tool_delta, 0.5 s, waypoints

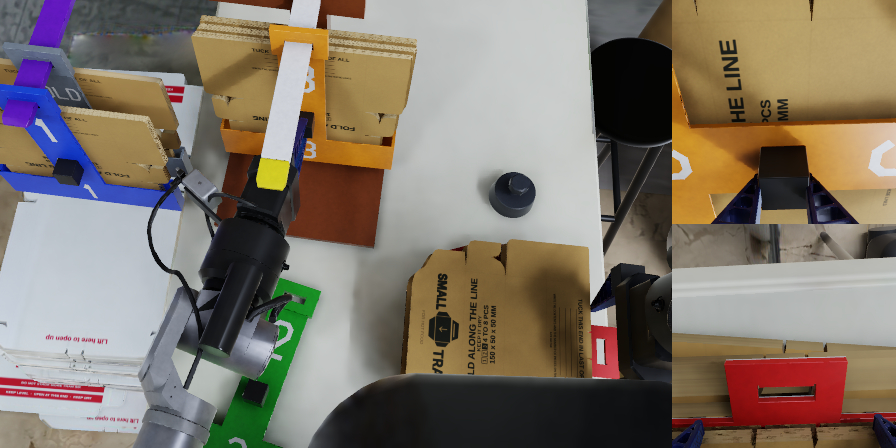R 315 802 146, -10 100 0, -10 -1 -100, 95. L -44 750 413, 27 9 96, 1 -100 9, 26. Camera 891, 0 93 36, 100 0 0

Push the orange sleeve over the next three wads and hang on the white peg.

R500500500500500500501 L504501516502501500483
